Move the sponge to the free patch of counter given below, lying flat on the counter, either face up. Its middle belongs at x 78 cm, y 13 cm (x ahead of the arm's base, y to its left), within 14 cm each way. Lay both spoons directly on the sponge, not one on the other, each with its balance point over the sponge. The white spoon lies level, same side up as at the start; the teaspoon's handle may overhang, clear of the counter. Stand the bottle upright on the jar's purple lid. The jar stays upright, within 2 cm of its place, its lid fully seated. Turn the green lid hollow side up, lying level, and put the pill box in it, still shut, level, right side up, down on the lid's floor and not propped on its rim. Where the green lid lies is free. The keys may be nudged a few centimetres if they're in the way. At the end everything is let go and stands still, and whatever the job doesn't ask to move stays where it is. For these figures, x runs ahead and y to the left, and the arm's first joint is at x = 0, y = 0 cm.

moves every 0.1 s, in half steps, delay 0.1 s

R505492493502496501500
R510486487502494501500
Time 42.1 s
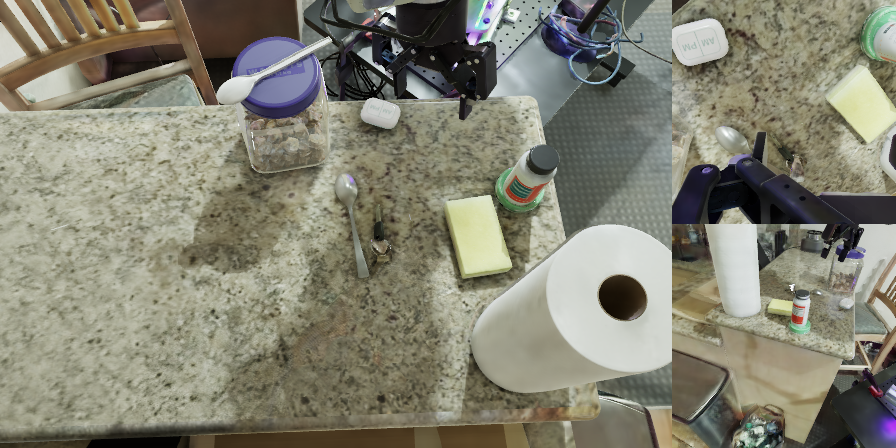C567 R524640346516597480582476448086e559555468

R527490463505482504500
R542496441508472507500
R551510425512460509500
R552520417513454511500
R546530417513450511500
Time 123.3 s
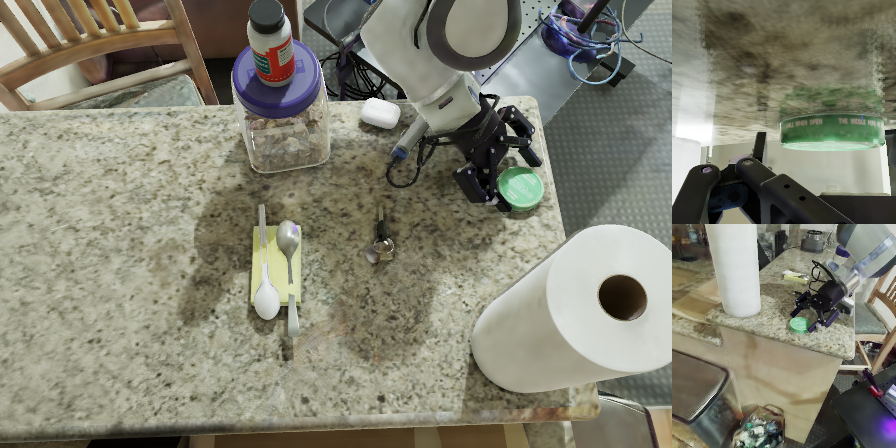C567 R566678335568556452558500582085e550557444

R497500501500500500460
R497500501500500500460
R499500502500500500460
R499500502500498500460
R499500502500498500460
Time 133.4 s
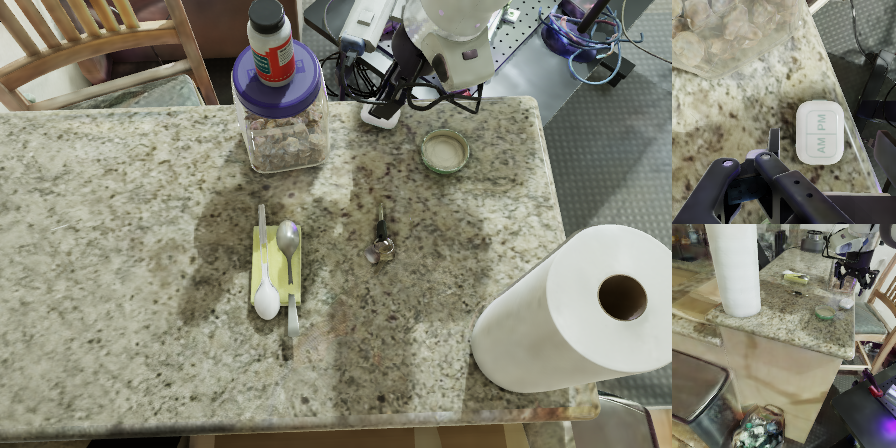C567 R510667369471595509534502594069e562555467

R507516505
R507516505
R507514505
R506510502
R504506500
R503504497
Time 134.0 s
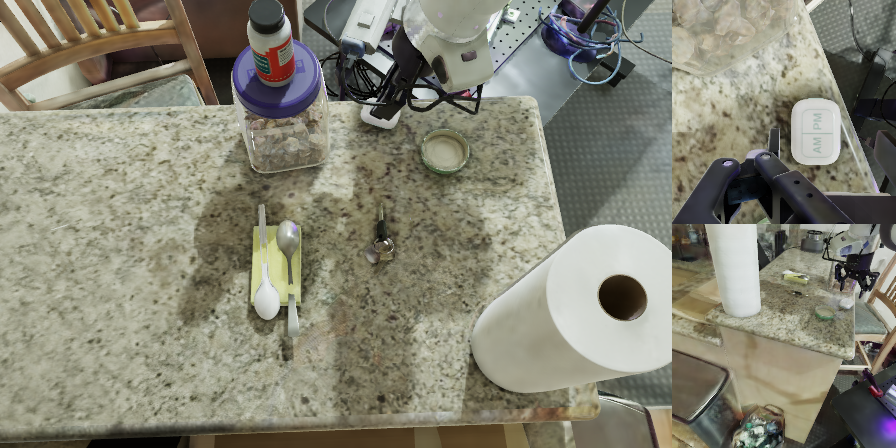C567 R511668370472595510534501594069e562555467

hold
hold
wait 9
R494514498
R490528498500498500500
R487534499
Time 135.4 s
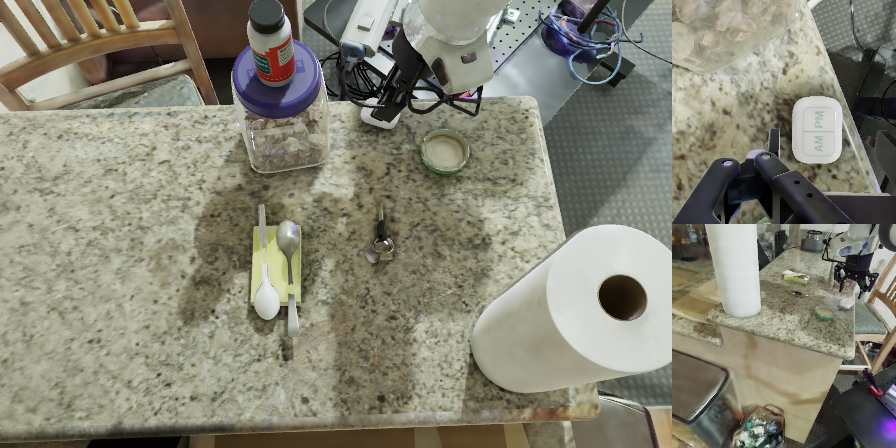C567 R511669369472596509533501594069e562555466

R486540503502498501500
R486538508
R483534510
R483530510
R482522512
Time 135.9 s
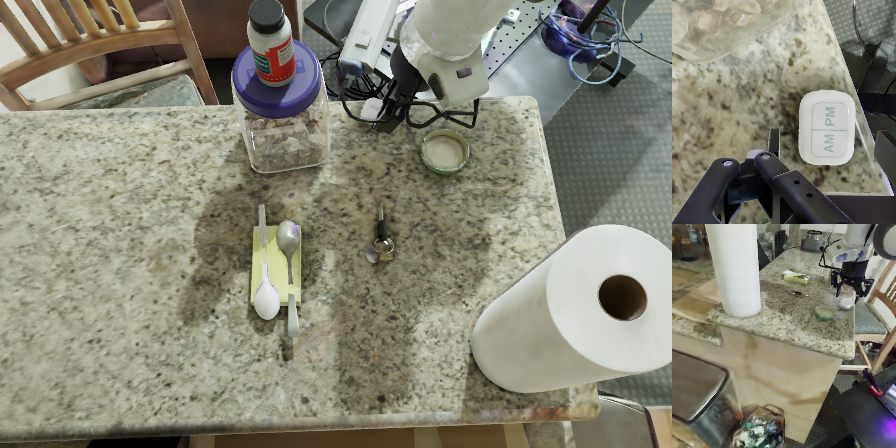C567 R512675368474596509532499595069e560555462

R483520510
R485522511
R485522511
R484520513
R484514513500502506500
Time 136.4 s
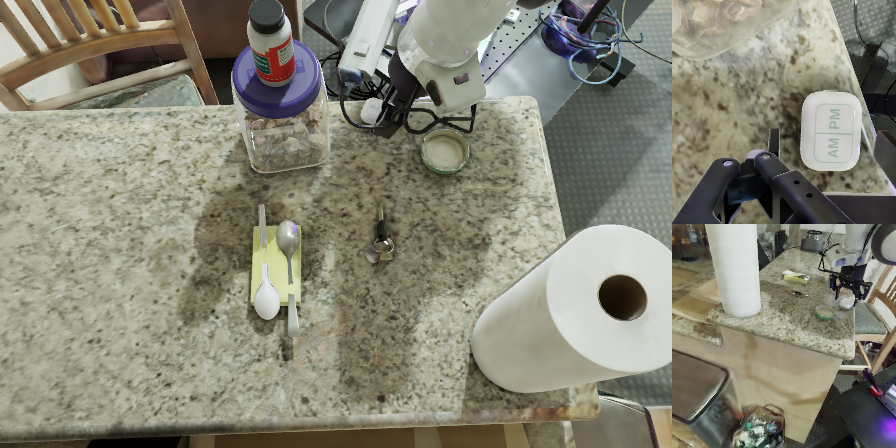C567 R511677368475596509531499595069e558555460

R485510511500502506500
R485506511500502506500
R485506511500502506500
R485506511500502506500
R487506510500504506500
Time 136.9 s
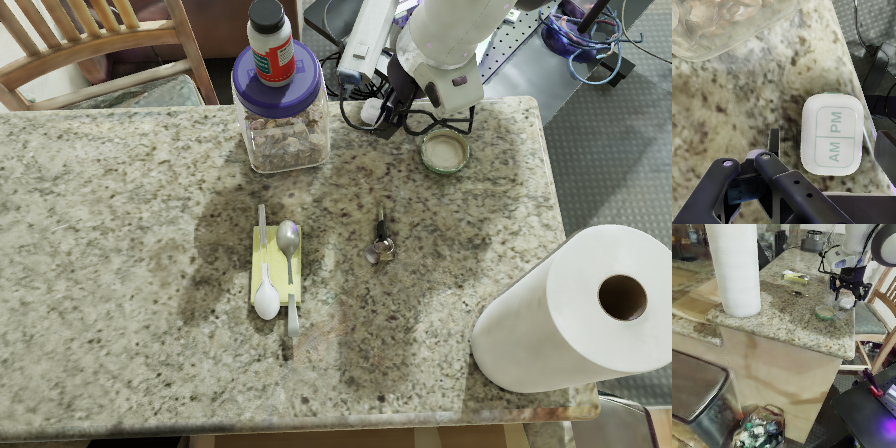C567 R511678368474596509531499595069e558555460

R493504508
R496500505
hold
hold
hold
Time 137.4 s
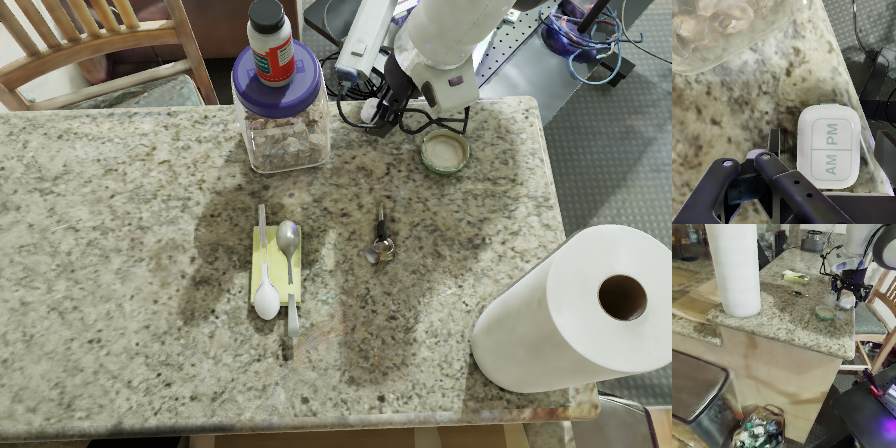C567 R509679369472596510532500595069e558555460

R500498500500500500460
R500498500500498500460
R502498501500498500460
R502498501500498500460
R502498501500498500460
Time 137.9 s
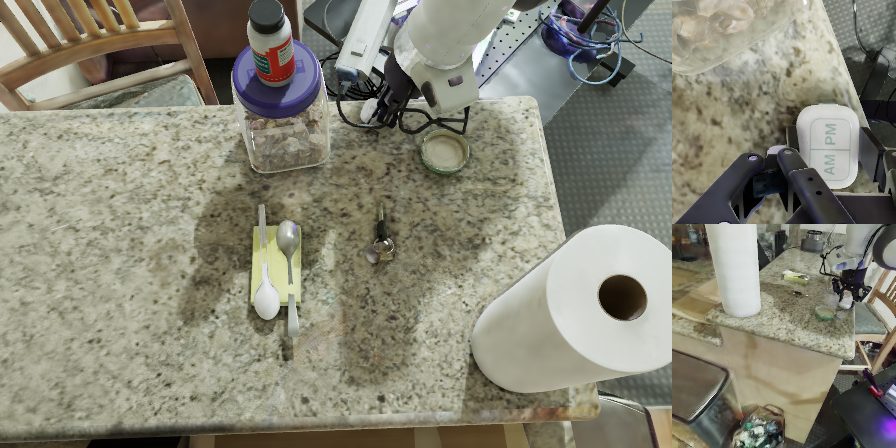C567 R509679369472596510532500595045e558555460

R502498501500500500460
R502498501500500500460
R502498501500500500460
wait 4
R499484502
R500470500
R520446488
